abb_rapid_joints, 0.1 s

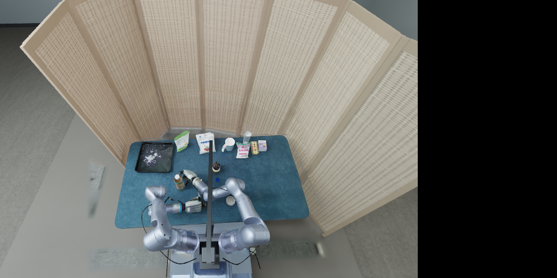R joints 94 -107 13 -71 -13 47 6, 389 202 117, -39 82 -42, 90 43 1, 63, tips -23 87 119, -44 142 132, -35 75 73, -49 70 65, -64 71 56. L joints -67 -104 51 -74 87 98 70, 265 68 73, 56 -20 -80, -34 -94 0, 59, tips 12 87 125, 30 140 143, 37 66 97, 46 70 74, 63 69 66. Camera -108 -5 1397, 56 0 -83, -1 -100 -1
T_ROB_R: MoveAbsJ [94.3,-106.8,12.7,-71.4,-13.0,47.4,5.7], vmax, fine, tool0;
T_ROB_R: g_MoveTo 63.4;
T_ROB_R: Set_thumb [-23.1,86.9,118.8];
T_ROB_R: Set_index [-43.6,142.4,131.8];
T_ROB_R: Set_middle [-34.7,75.0,73.2];
T_ROB_R: Set_ring [-49.1,70.1,64.8];
T_ROB_R: Set_little [-63.8,71.5,55.7];
T_ROB_L: MoveAbsJ [-67.5,-104.4,50.7,-74.2,86.8,97.8,69.7], vmax, fine, tool0;
T_ROB_L: g_MoveTo 59.2;
T_ROB_L: Set_thumb [11.6,86.8,124.8];
T_ROB_L: Set_index [30.0,139.5,143.1];
T_ROB_L: Set_middle [37.1,66.4,96.9];
T_ROB_L: Set_ring [46.2,69.9,73.9];
T_ROB_L: Set_little [62.8,69.2,66.3];

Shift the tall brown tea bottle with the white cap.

T_ROB_R: MoveAbsJ [94.5,-106.8,12.8,-71.2,-12.9,47.3,5.6], vmax, fine, tool0;
T_ROB_R: g_MoveTo 17.8;
T_ROB_R: Set_thumb [-20.4,92.1,114.3];
T_ROB_R: Set_index [-43.2,139.3,131.9];
T_ROB_L: MoveAbsJ [-67.3,-99.1,49.2,-77.3,89.3,98.4,60.5], vmax, fine, tool0;
T_ROB_L: g_MoveTo 52.2;
T_ROB_L: Set_thumb [11.3,88.0,123.7];
T_ROB_L: Set_index [30.1,137.9,143.1];
